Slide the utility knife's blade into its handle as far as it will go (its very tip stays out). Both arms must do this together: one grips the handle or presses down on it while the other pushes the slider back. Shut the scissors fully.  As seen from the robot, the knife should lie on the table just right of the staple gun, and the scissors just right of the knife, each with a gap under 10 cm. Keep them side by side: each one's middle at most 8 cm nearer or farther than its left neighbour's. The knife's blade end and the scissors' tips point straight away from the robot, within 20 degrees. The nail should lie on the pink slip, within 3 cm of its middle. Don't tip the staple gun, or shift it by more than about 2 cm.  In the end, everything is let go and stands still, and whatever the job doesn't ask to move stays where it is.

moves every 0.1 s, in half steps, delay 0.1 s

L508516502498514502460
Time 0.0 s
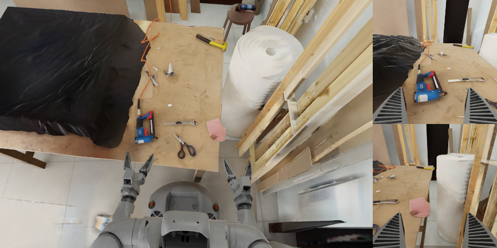C567 R567776317505538593600501494119e539724158 L443774326507536593600496494120e425724164

L516534505496530504460
L522544507494536504460
L522542509494538504466
L522542509496538504474
L522542509496536504495
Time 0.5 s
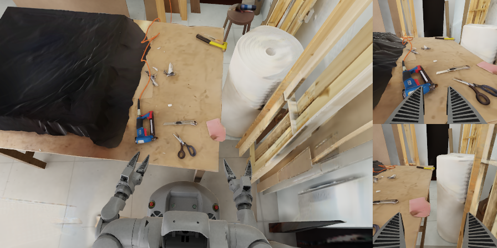C567 R567776317505538593600501494119e539724158 L447784327532541586594499465038e413729171

L520540509496536504500
L520538509496538504500
L518540509496538504500
L519538511496536506500
L517536511496536506500
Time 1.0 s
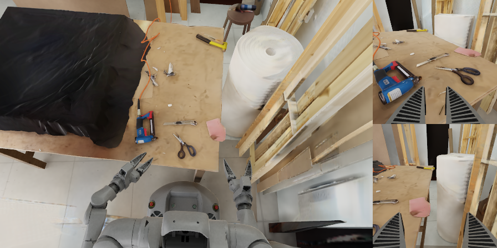C567 R567776317505538593600501494119e539724158 L453796327555546570578500438040e398734185

L519536511496538506500
L511520511498522504500
L509516510500520504500
L512522503498522502500
L510522507498522504500
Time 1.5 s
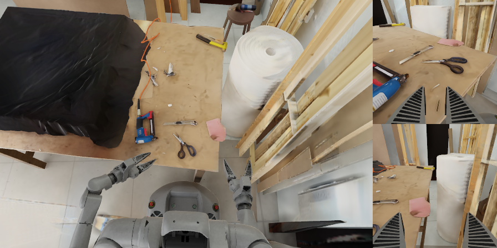C567 R567776317505538593600501494119e539724158 L456803328568550554562500421040e388737200

L506510508500514502500
L504508506500512502500
L504512504500512502500
L504512506500512502500
L504510504500510502500
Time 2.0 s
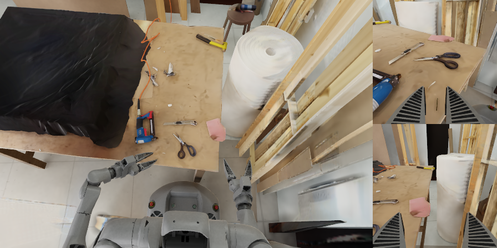C567 R567776317505538593600501494119e539724158 L458806329573551545552500415040e384738210

L504510504500510502500
L504510504498510502500
L502510504498510504500
L500506504500506502500
L498504502
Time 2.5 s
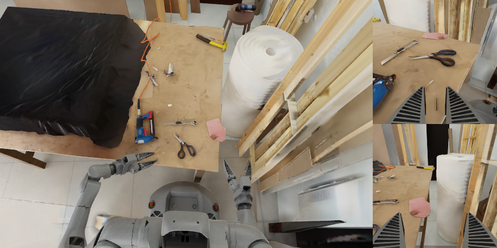C567 R567776317505538593600501494119e539724158 L459808329575553539546500411040e382738215

hold
hold
hold
L500502496498500506477
L496504492495500512477
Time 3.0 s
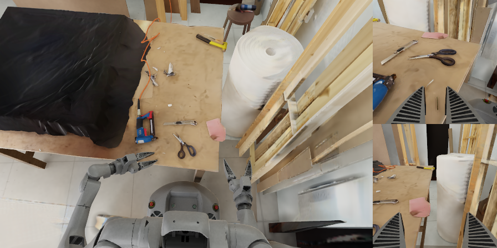C567 R567776317505538593600501494119e539724158 L459808329575554539546500411027e381738216

L493504488493498516490
L493506488493498514500
L498510492494500508500
L496512498
L498512500
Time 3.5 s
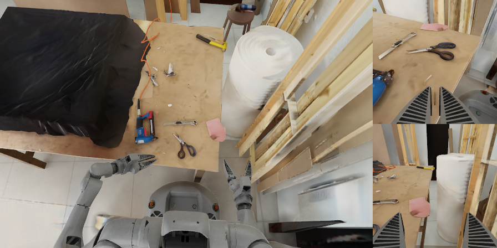C567 R567776317505538593600501494119e539724158 L458810327570562536546500411016e380735216

L496512502
L498512502
L498512502
L498510502
L498506504
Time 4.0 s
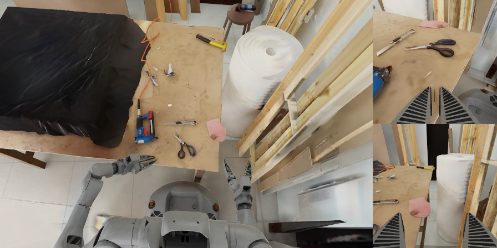C567 R567776317505538593600501494119e539724158 L458813327570562536546500411016e380735217

L498504504
L500504502
L500506502
L498506502
L498506502
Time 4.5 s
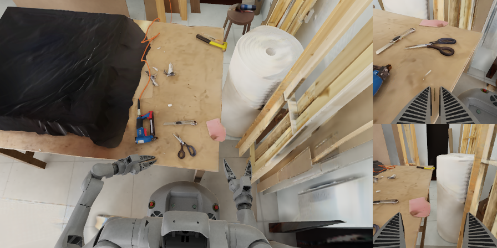C567 R567776317505538593600501494119e539724158 L458814327570562536546500411016e380736217

L500506502
L500504502
L498504502
L498506502
L498506502
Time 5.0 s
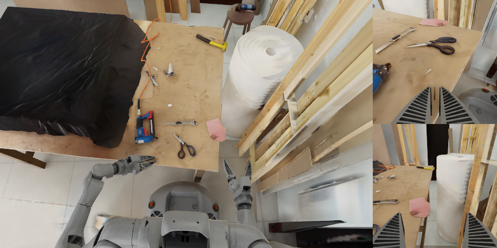C567 R567776317505538593600501494119e539724158 L458815327570562536546500411016e380736217

L498504504
L500504504
L500504502
L498506502
L498506502
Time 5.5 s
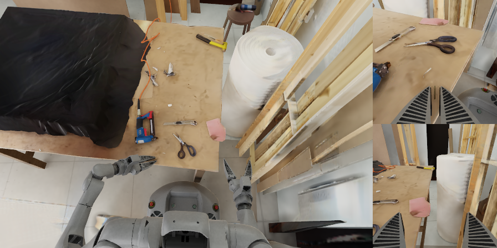C567 R567776317505538593600501494119e539724158 L458816327570562536546501411016e380737218

L500500500
hold
hold
hold
L498504500500500500494
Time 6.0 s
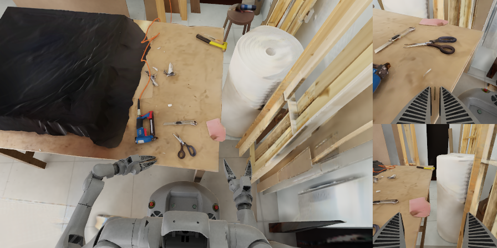C567 R567776317505538593600501494119e539724158 L458816327570562536546501411016e380737218

L498504500500500500494
L498504502500500500487
L500504502500500500491
L500502500
hold
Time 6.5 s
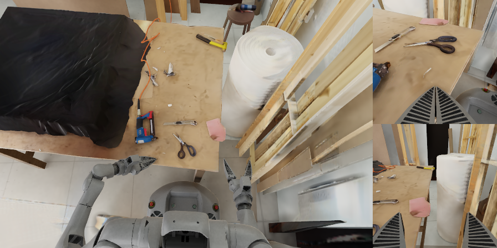C567 R567776317505538593600501494119e539724158 L458816327570562537546501411000e380737219

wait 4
L516468509
L535432518
L556442529
L566476535
L568490539
L542486530
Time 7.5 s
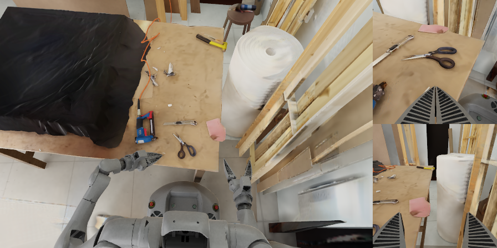C567 R567776317505538593600501494119e539724158 L471810333569562536546500411000e381739224

L542486530
L558494531
L566490541
L540486534
L540486534
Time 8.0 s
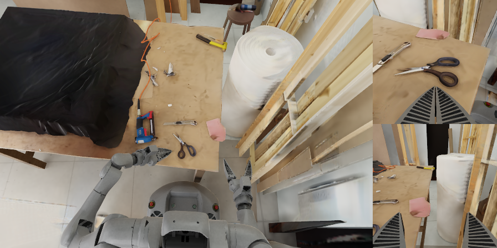C567 R567776317505538593600501494119e539724158 L483809339570562536546500411000e383744235

L554494533
L564490543
L540488534
L540486534
L554494533
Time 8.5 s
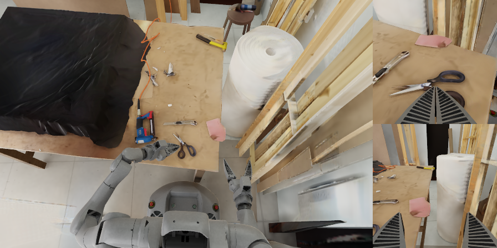C567 R567776317505538593600501494119e539724158 L495809345570562536546500411000e388750246

L564490543
L540488534
L542488534
L554496533
L566490541
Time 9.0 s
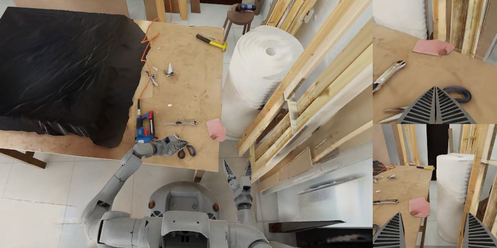C567 R567776317505538593600501494119e539724158 L508809352570562536546500411000e396754256

L542488532
L542488532
L554496533
L568492539
L544488530
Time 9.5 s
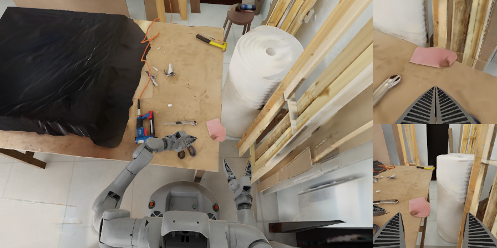C567 R567776317505538593600501494119e539724158 L522809359569562536546500411000e405757267

L544488530
L554496533
L568492539
L544490528
L545488526
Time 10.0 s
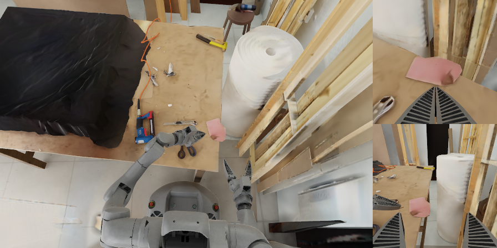C567 R567776317505538593600501494119e539724158 L534808366570562536546500411000e416758276

L556496531
L568492537
L544488528
L543490526
L545500526
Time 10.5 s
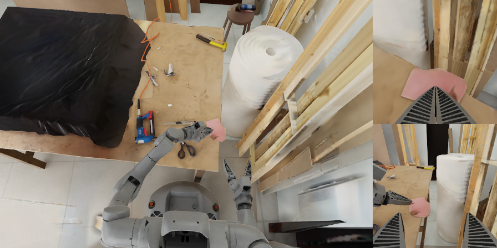C567 R567776317505538593600501494119e539724158 L545809372569562536546500411000e425756284

L547498524
L537494522
L527494515
L516502509
L508512506
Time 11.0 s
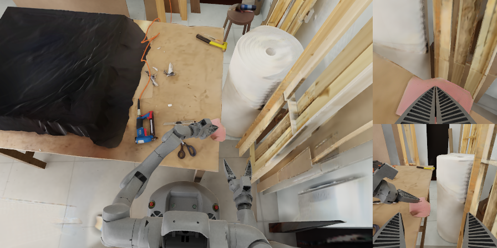C567 R567776317505538593600501494119e539724158 L552809376569562536546500411000e432755288

L504514504
L504510502
L504510500
L504510500
L502508498
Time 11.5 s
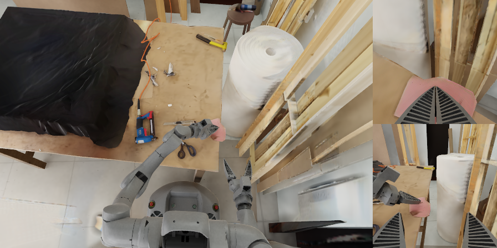C567 R567776317505538593600501494119e539724158 L553812377569562537546501411000e433755288

L502508498
L502510498
L502508498
L502504498
hold
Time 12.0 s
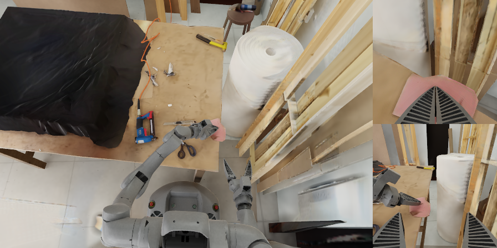C567 R567776317505538593600501494119e540726159 L553814377569562537546501411000e433755288

hold
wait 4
R481508519490488499476 L502500498500500500515
R464516538482474497476 L500500498500500500515
R453512553480468495491 L500498500500500500513
R451508557480468495500
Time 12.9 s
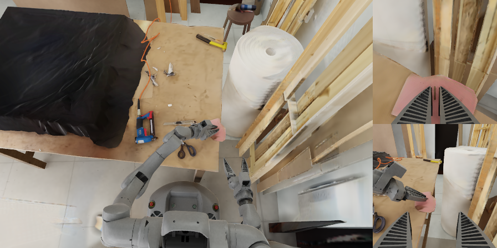C567 R562780322493548587600500508094e548739168 L553814376570562537546501411014e432755288

R457504554482472495500 L484474503500502502486
R465500550486476493500 L466450504498502506486
R472498544488480493500 L460442510498502506500
R476500539488482493500 L447460513498502508500
R478502537488482493500 L433476514497504510500
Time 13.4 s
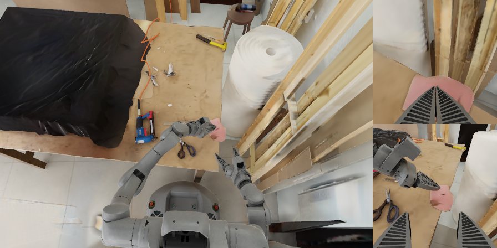C567 R552783332478560576596499529094e569763197 L546806377568565534544501410000e428752290

R486508537484484491500e696466642 L423482514497504512500
R493506526484488491500e668458619 L449486513498502508500
R496506530479486487500e666444644 L448488511496504508500
R496504538477484485500e653434664 L438488507495506510500
R492504544477482483500e643414673 L421484516497504514500
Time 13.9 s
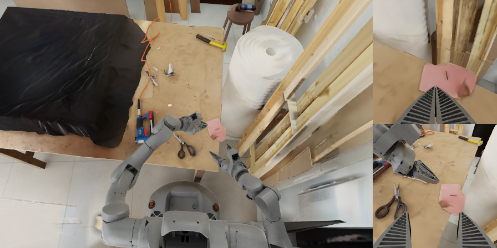C567 R545786336471568567592500539094e593759218 L531804379563572529540502408000e421745295

R506498542483488485500e613416630 L448488511499502510500
R516494547487490483500e596404619 L448486511498502508500
R502498544487490485500 L438488507497504510500
R494494546487488485500 L423484512497504512500
R504482544495494490500e536426578 L448486511498502508500
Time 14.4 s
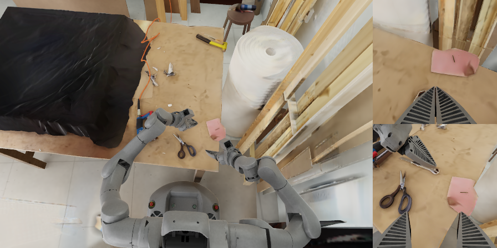C567 R540791340471582549586499551094e612743245 L516802380557578525537503407000e414736298

R505474550497494490500e522436577 L447488513498502508500
R492494536489492489500 L436488507495504512500
R489482553491490486500 L421482516497504514500
R488476545498492492500 L447484519500502508500
R484480539496490492500e484464573 L447486517498502508500
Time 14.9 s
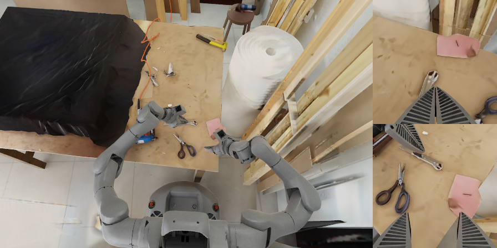C567 R538790348476588541582496557094e611734267 L503800382551584521534504406000e408727301

R479500527485488489500e474456583 L436488509497504510500e475446511
R480486545487488489500 L421480518499504512500e471434512
R486478543496492494500 L443478521500502508500
R478492533494488494500 L447478517498502508500
R474506531490484493500e477426567 L438484509497504510500
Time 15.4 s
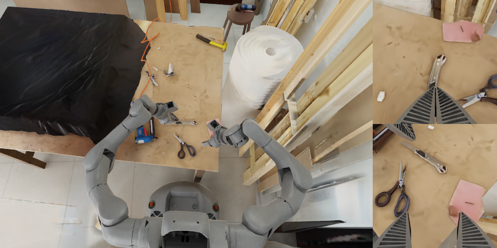C567 R533795352479594526576499565094e604726284 L489799383544588516530503405000e403716303

R473492551492484492500 L423480518499504512500
R481478549498490496500 L449482515500504508500e486448507
R474490543500486500500e478460535 L449482515498504508500e488444509
R470510542500480504500e475480527 L433474522499502510500
R460512546498478508500 L425472522499502512500
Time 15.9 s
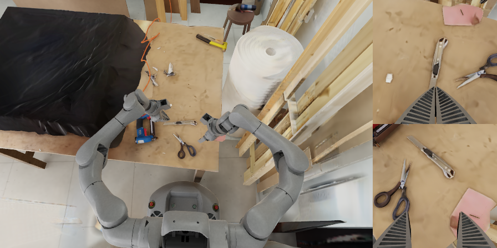C567 R528796361479596519566500575094e599715294 L474797384536592512526502403000e401706305

R469508526498486506500 L451482515500502508500
R473508519502488508500 L451482513500504508500e496452504
R473514529507486514500e518476495 L436484509497506510500e498444506
R470516534507484518500e522476491 L423466526501504512500
R482494539509490512500 L453472520500502506500
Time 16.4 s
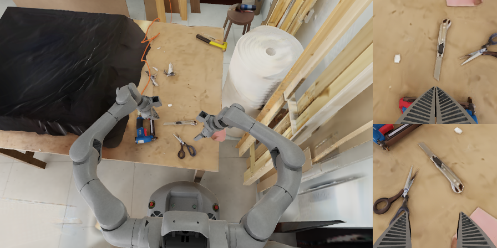C567 R520801367467593516554505584094e598713296 L458795386528596508521502402000e401697306

R484498531509490512500 L453482512498502506500
R481510525511488515500 L437484511497504510500e506458506
R479516527511488517500 L427482514497504512500e510452507
R489514513505492512500 L455470520502502506500
R483518519507488516500 L489478513
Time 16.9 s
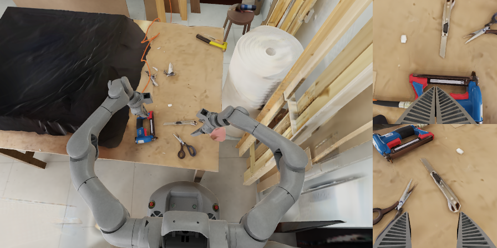C567 R516802373455587519546505589094e601714293 L444793389520598505519502402000e402690307

R474524531513480523500 L500492502
R470530532513480525500 L502496500e506474504
R475526525511484521500 Le508468504
R477522519507486518500 L501480514
R486516509505492510500 L500494502
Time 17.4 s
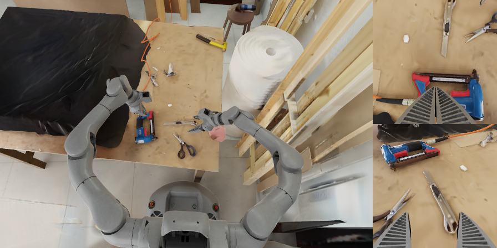C567 R510806381437575519532502595094e600721291 L445791389521598506519502402000e403686307

R488514507504494508500 L498506496
R488512509504492508500 L498506496e510476503
R488512509504492508500 Le512470505
R490510509504494508500 L503486510
R490508507502494508500
